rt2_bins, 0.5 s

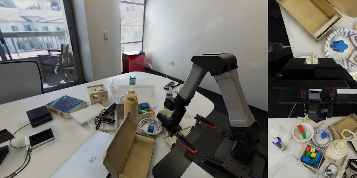R 296 -25 34, 9 35 -93, 97 -26 0, 7. Camera 45 524 637, 65 -60 -47, -67 -74 3

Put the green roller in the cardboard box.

0 128 128 128 128 128 127 161
